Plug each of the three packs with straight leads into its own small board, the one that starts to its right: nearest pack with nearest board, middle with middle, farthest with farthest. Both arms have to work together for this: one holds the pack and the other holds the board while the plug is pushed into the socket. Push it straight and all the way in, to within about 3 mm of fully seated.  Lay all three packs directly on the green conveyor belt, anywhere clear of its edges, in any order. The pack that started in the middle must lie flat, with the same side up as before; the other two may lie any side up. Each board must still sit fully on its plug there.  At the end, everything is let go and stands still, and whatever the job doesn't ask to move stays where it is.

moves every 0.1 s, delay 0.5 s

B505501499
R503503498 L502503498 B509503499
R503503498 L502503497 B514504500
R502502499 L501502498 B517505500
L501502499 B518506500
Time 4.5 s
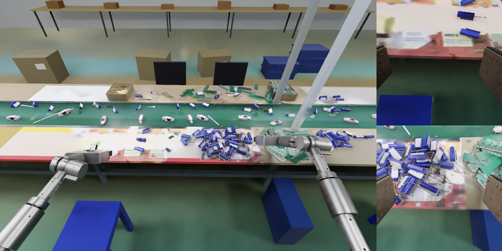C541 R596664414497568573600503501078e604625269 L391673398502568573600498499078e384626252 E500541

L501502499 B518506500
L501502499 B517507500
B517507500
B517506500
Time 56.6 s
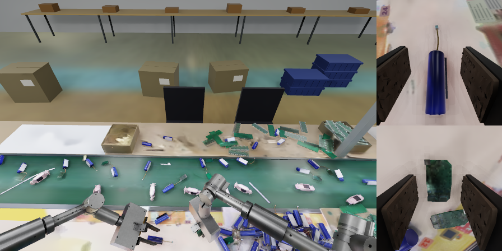C542 R516721323501600501448500586037e592628276 L468715315575565488484500401043e363621260 E500541

R500503500 L503503500
R500502500 L502504500
R500502500 L502504500
L502504500
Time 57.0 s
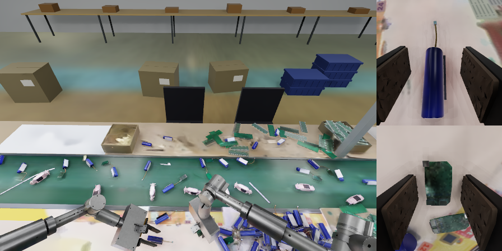C542 R516723323501600501448500586037e592628276 L468717314575565488484500401043e364622261 E500541

R499501500 L502503500
R499501500500500500486 L501501500500500500460
R500501500500500501486 L500500500501500500460
R499500500500500501495 L500500500501500500477
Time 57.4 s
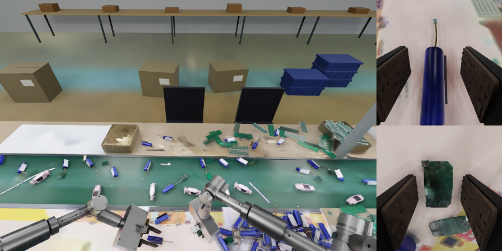C542 R516724323501600501448500586037e592628276 L469719314575565488484500401043e365622261 E500541

L500500500500500500482
L500500500500500500482
L500500500500500500482
hold
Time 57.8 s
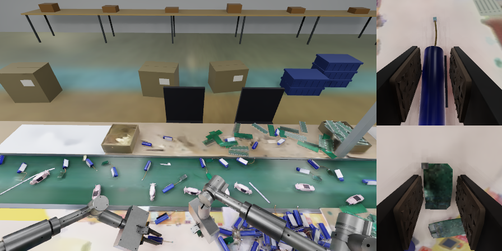C542 R516724323500600501447500585027e591627276 L470719314575565488484500401021e366623261 E500541

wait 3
R500494500500502500500 L500497500
R500488499500504500500 L500494500
R499487499500504500500 L501493500
R499487500500504500500 L500493500
R500490500 L500494500
R497491499500505500500 L501492501
R493490499500510500500 L502489502
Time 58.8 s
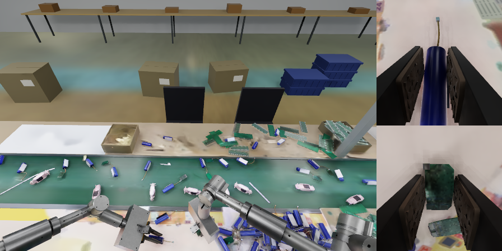C542 R515722323500600501449499586024e592628276 L471718315576564488484501401019e366623261 E500541

R492489499500511500500 L502488503500499500490
R494492499500507500500 L501492502
R495496499500506500500 L502494504
R494497498500507500500 L504494506500499500490
